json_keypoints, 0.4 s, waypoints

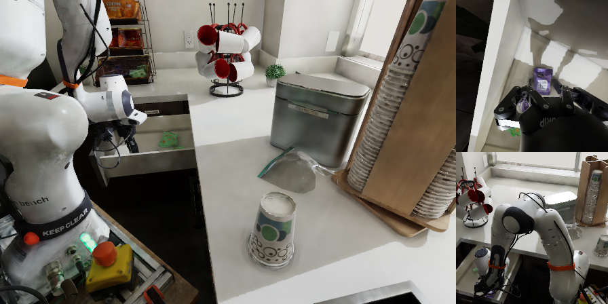R 352 294 -149, 1 0 -100, 34 94 0, 60. Camera -64 -502 407, 68 48 -55, 58 -81 0
{"arm": {"points": [350.7, 294.2, -29.3, 338.9, 256.3, -149.3, 365.8, 331.4, -149.2]}}

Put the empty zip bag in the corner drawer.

{"arm": {"points": [355.3, 261.5, 54.3, 343.5, 223.7, -65.8, 370.4, 298.7, -65.6]}}
